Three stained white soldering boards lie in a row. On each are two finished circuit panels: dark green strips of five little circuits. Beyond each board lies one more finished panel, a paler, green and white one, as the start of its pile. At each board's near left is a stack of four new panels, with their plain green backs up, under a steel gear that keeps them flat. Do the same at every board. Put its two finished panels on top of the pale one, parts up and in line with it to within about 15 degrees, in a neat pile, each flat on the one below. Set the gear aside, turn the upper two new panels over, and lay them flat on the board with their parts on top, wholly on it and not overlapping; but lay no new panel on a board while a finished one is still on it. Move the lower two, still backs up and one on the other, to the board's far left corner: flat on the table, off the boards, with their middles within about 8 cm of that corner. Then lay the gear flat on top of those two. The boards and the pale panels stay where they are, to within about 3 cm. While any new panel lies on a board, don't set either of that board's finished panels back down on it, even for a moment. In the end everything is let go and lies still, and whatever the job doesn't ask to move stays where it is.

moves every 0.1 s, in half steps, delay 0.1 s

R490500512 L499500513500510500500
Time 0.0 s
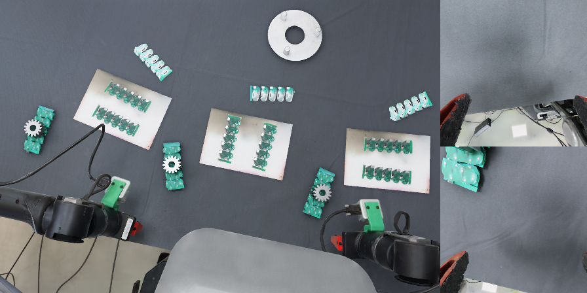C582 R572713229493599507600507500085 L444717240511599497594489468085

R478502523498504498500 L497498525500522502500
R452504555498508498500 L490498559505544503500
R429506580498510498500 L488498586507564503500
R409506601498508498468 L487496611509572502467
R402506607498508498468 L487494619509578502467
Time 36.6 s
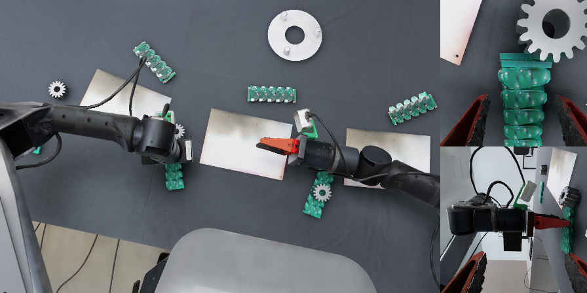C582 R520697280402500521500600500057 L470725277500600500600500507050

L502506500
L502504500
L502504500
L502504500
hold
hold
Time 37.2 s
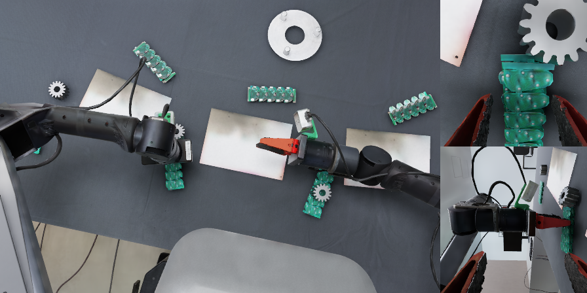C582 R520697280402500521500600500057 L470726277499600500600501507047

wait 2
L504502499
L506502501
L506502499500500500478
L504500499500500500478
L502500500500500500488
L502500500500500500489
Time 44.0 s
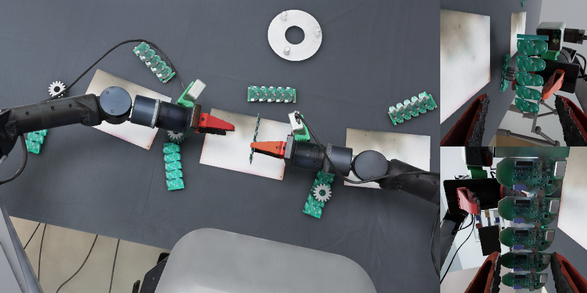C582 R517703278406527520526596489036 L503703288593532484533406501053

R516530501496498442490 L452514488512496548500
R520542498492496422490 L428534480510490576500
R518538500492494416490 L413534478517490588500
R509536494489492419490 L412530482517490590500
R505538493487492419490 L424526479514494583500
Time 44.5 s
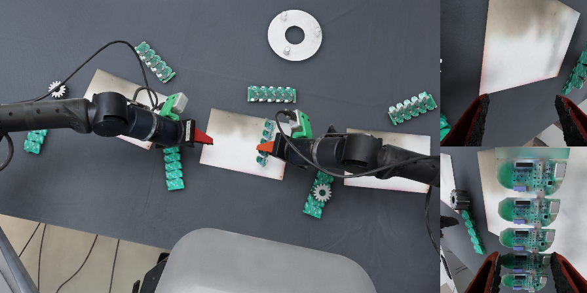C582 R525714278441579514577561479036 L486713283559580492581441503053

R503538493485494419490 L435528473509496580500
R495532495488494433490 L457522472507498564500
R489526494489494447490 L475518477506500550500
R489528494492496471490 L488520484502502528500
R488532492496498489490 L501524487498502511500
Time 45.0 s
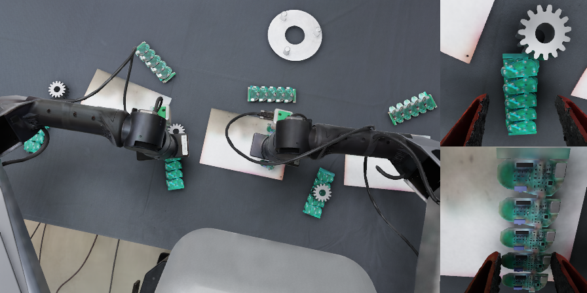C582 R528723277496600502597504478036 L470719278503600501600497507053

R499526496 L501518494
R502516500 L498508498
R502508500 L498504500
L497502503
L497502503
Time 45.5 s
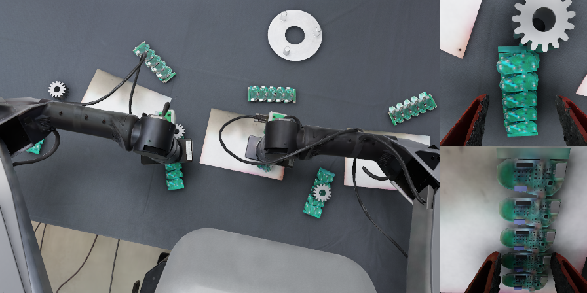C582 R528728276500600500597500477036 L471721277501600500600499505053

L496502501
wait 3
R500500500500500500514 L498508502500490500500
R500500500500500500514 L495514503500480500500
R500496500500500500510 L496524501500486500500
R500492500 L500532498
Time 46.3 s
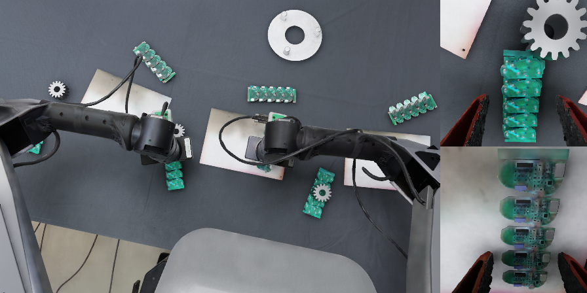C582 R528728276500600500597500478048 L470723278500600500599500514053

R498478500502500510500 L501526496500500500493
R497464503504500520500 L501518496498500498493
R497456507509500543509 L502508498
R496454509513500563509
R508452509516504574505
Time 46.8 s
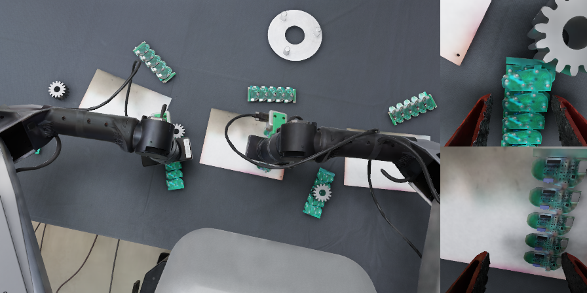C582 R523721277476597505595524481055 L470727277500600500599500516047

R510450510517506580500
R512452508515506581500
R511454502513504581500
R508454507514504583500
R505460505508504576500
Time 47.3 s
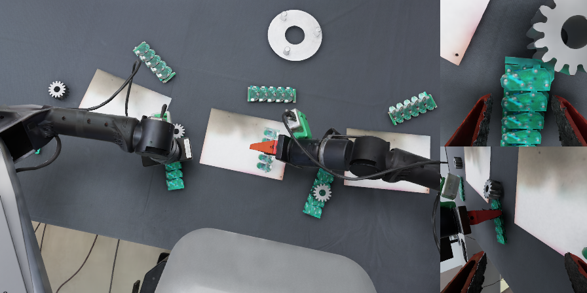C582 R521706278417553516553585494057 L470727277500600500599500516047

R507478513500510549500
R499470516503510553500
R499466515504508558500
R499474513502506549500
R497480513502506536500
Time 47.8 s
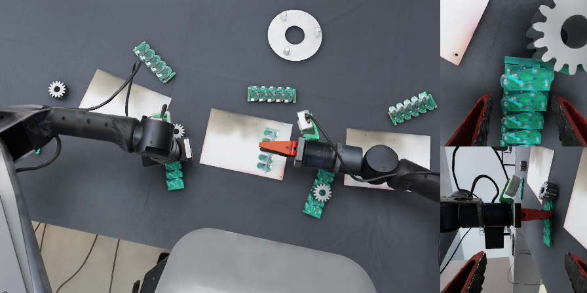C582 R521699278402511519511599501057 L470727277500600500599500516047

R495496507497502513500
R496498501
hold
hold
hold
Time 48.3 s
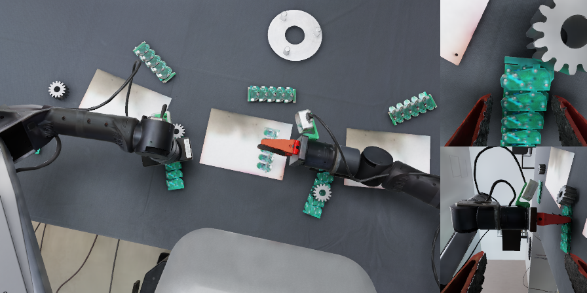C582 R521698279402501521501600500057 L470727277500600500599500516047

L500500500500500500478
L500498500500500500478
L500500500500500502488
L500500500500500502489
L500498500500500500489
L498500500500500500489
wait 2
L500484500
L500468500
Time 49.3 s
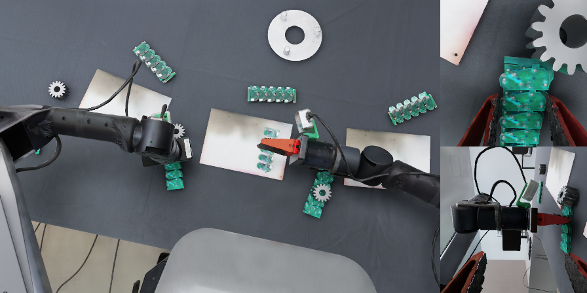C582 R521697280402501521501600500057 L470727277500600500599500516036

L511454506502504489490
L525448511501504477490
L537456519500506461490
L544464523502508451490
L544468525501506447490
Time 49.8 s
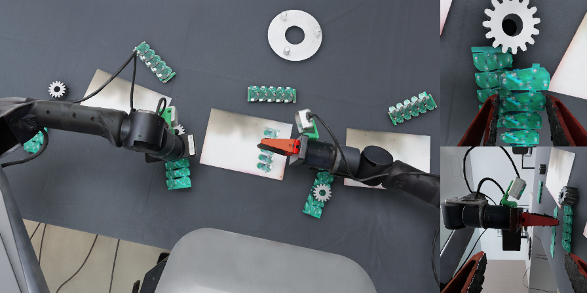C582 R521697280402501521501600500057 L478718278521598499597479510036

L546470523499506445490
L547472527496506444490
L547474527496504444490
L546476523496504444490
L549478520496506444490
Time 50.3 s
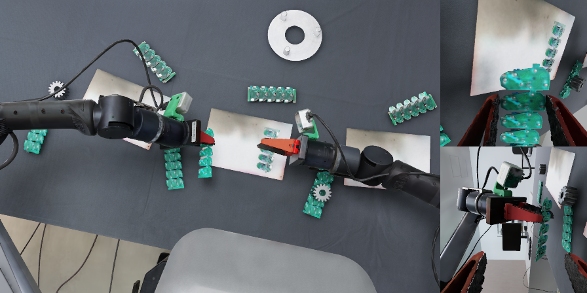C582 R521697280402501521501600500057 L493708283568573493574432501036

L550480522494506444490
L554480521492506444490
L559478520492504442490
L565478517489506441490
L561478518490506445490
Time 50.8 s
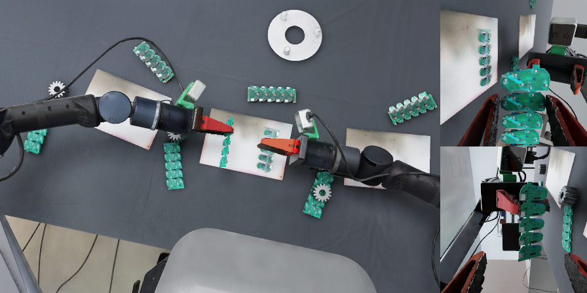C582 R521697280402501521501600500057 L505701289594532485532405497036

L561478518491506447490
L545490509491506469490
L531498500495504485490
L514496499498502492490
L504502499
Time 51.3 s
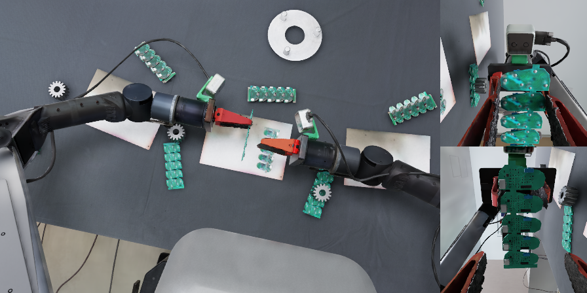C582 R521697280402501521501600500057 L515697291598501480501400500036

hold
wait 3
R493500495502502500500
R488498490504504499500
R470498494
R459502500
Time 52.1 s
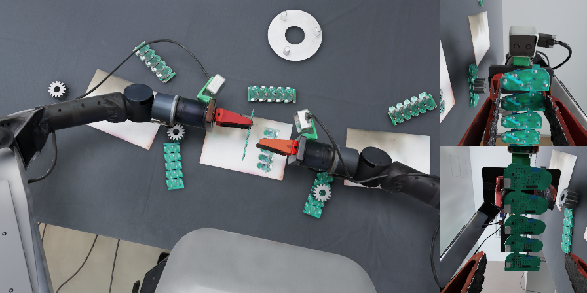C582 R519697279402501522502600503057 L515698291598501480501400500036

R460500502
R467500501
R484502501500500500468
R494502499500502500468
R498502498500502500481
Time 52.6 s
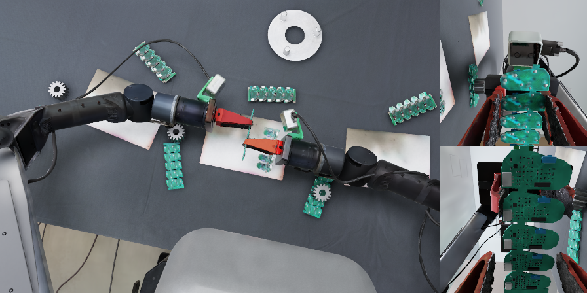C582 R512697280402500522501600503041 L515697291598500480501400500036

R500502500500500500490
R500502502500500498490
R500502500500500500490
hold
hold
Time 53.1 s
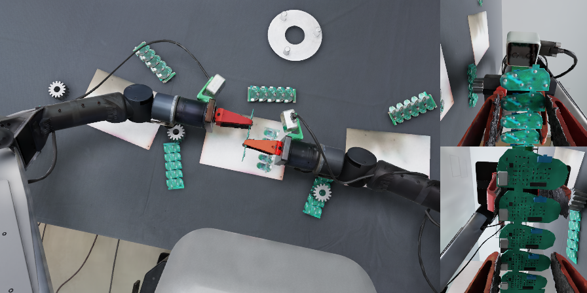C582 R512697280402500522501600503036 L515697291598500480500400501036

hold
hold
L500498502500500500518
L500500502500500500518
L500500500500500500512
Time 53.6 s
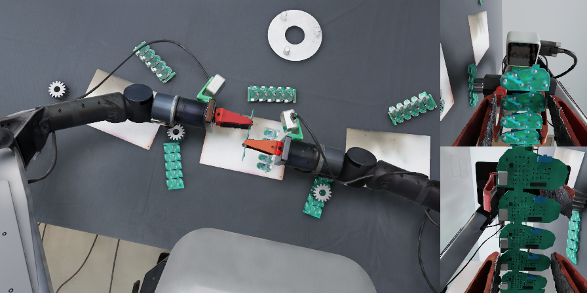C582 R512697280402500522501600503036 L515697291598500480500400501046

hold
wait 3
L494500501
R502498500 L488500502
R514506497496500489490 L458504503504500509500
R523514495493502477490 L426510506506500517500
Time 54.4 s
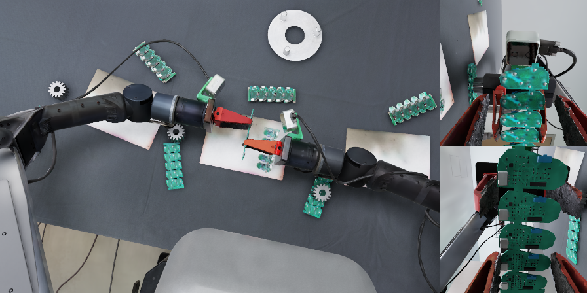C582 R512698279402502522502600502036 L514698290598501479501400500053

R515524493496498460490 L388514510509500531500
R509520504498502462490 L419510511507498523500
R497520505498500453490 L411506513512498526500
R496514511500502459490 L443504502506500519500
R493530514495502436490 L417506505512500526500
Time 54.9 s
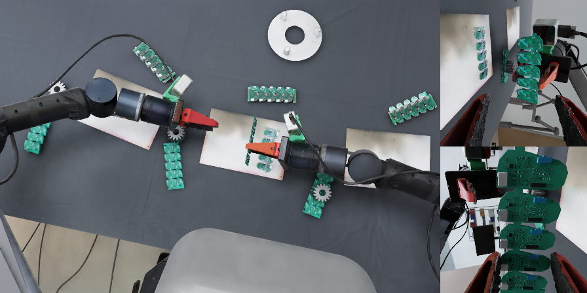C582 R515704278407530520529595493036 L495702291595523479523403495053

R489544515490502414490 L380518503513500540500
R484546520492500404490 L352518505516500548500
R468526515494492415490 L345516511516500548500
R463532500483492422490 L348514508516500548500
R464538502481494420490 L352514505516500548500
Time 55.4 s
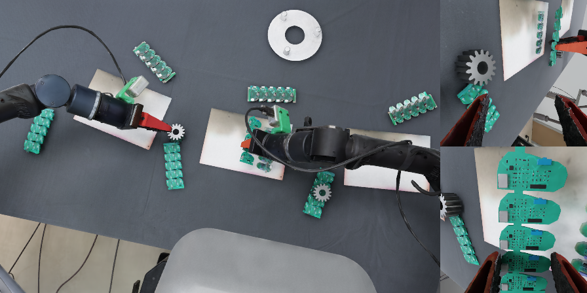C582 R516717280453588512585548481036 L465708290579558480556418485053

R463530500486496433490 L353514503516502548500
R458522497489496449490 L354516505514500548500
R470524494492496471490 L355516502514500546500
R480530494495498487490 L357516500514502546500
R495526495 L357516500514500548500
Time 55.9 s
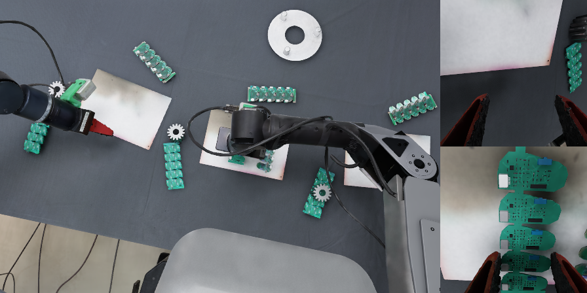C582 R511725281498600501598502479036 L429713291547588488584452474053

R498516498 L359516499514500548500
R500508500 L364514496512502545500
L368516495511502543500
L399516495509500533500
L426516489505498523500
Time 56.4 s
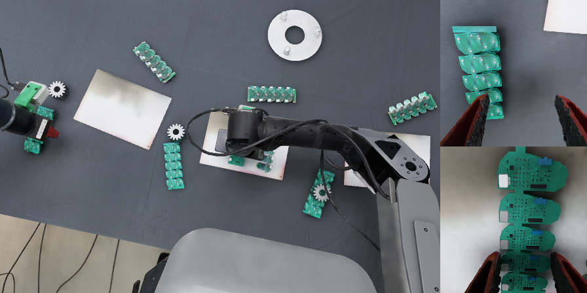C582 R511728280500600500598500479036 L396718292508600499594492468053

L461516490501498512500
L486516493
L497510495
L497506497
hold
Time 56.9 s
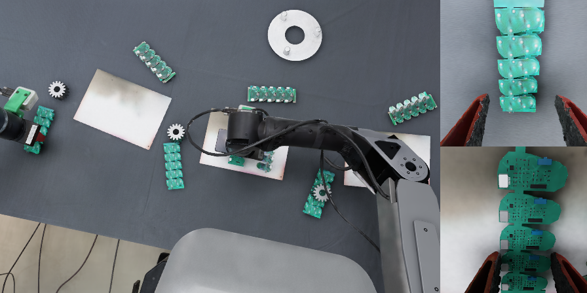C582 R511728280500600500598500479036 L388720290500600500595500469053

hold
hold
R498498500500500500514 L496508501
R500500500500500500514 L494514501
R500496500500500500510 L496524501
R500492500 L500532500
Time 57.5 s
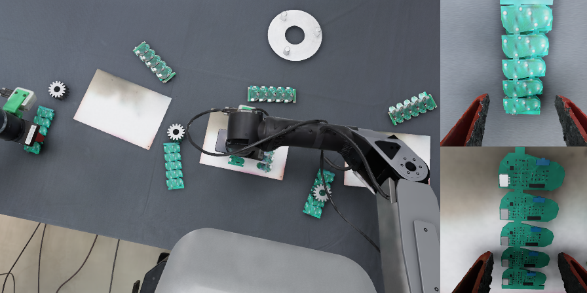C582 R511728280500600500598500479048 L387722290500600500595500470053

R498476502503492503500 L503526497500500500494
R497460505508484507500 L503516497498500500494
R494454509520466516511 L502508498
R494460511527450523511 L502504500
R497462513533440528506
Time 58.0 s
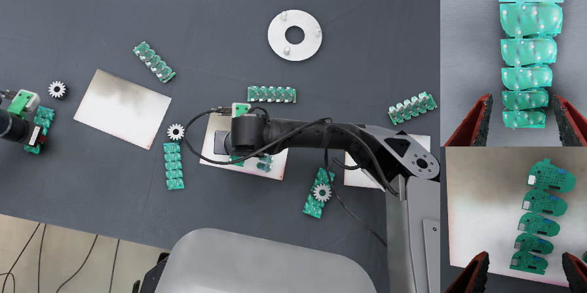C582 R509721281491599509600509499056 L387726290500600500595500470048

R495458513537434529500
R499456516537432531500
R499456515537432531500
R501456516537436531500
R499454515535436531500
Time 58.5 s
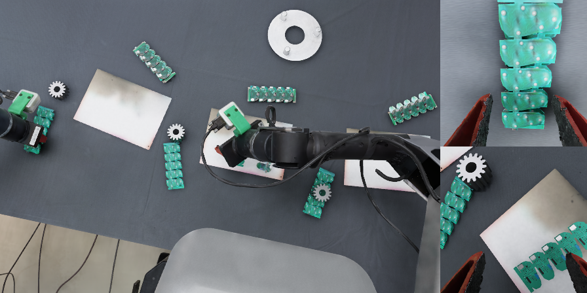C582 R504710284453585522573523565059 L387726290500600500595500470048

R501456514535434529500
R499456516535436529500
R500460518531442528500
R498462519528446527500
R499472516518466519500
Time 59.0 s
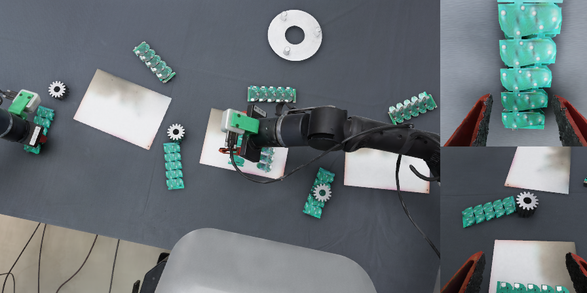C582 R502699285422563506512506599059 L387726290500600500595500470048

R499482513509482512500
R497490505503490505500
R499494504
R500496502
hold
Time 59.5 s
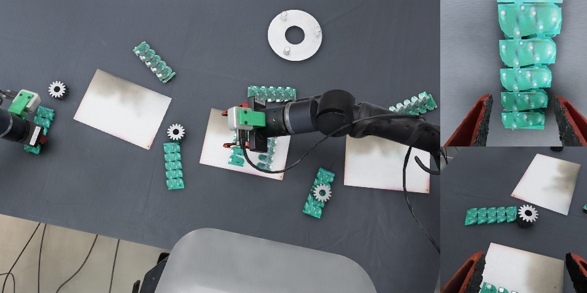C582 R502696288418557499499499600059 L387726290500600500595500470048

hold
hold
hold
L500500500500500500477
L500500500500500500477
L500500500500500500488
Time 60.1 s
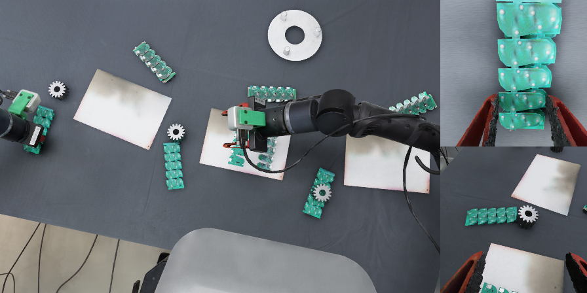C582 R502696288418557499499500600059 L387726290500600500595500470037

L500500500500500500489
L500500500500500500489
L500500500500500500489
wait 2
L500484500
L502468500
L527458502505508497490
L549456502509518492490
L588464500511532485490
